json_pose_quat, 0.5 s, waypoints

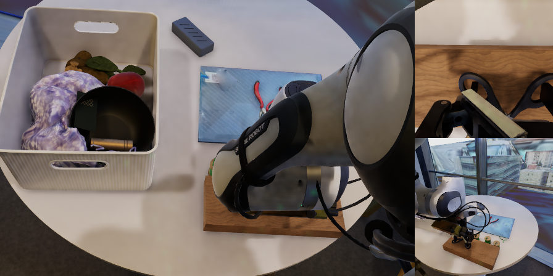R 363 3 54, -1 1 -100, -2 100 1, 72. Camera -26 190 847, 56 -9 -83, 3 -99 13
{"arm": {"position": [0.363, 0.003, 0.054], "rotation": [0.006, 0.011, -1.000, -0.003], "gripper": 0.072}}

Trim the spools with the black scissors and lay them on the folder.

{"arm": {"position": [0.382, 0.006, 0.047], "rotation": [0.002, 0.007, -1.000, 0.000]}}
